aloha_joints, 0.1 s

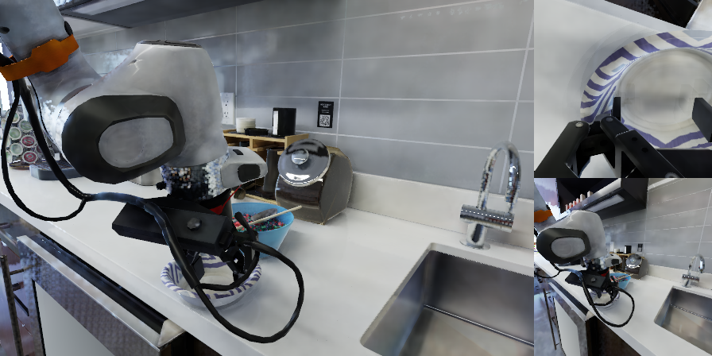R joints 11 -17 -42 -167 -9 168 -30, 365 -157 21, 27 2 -96, -11 99 -1, 68. Camera -10 -430 294, 86 45 -23, 46 -89 2
[0.184, -0.305, -0.731, -2.919, -0.151, 2.934, -0.530, 0.76]

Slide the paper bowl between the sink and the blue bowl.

[0.392, -0.249, -0.976, -2.784, -0.022, 2.838, -0.814, 0.75]
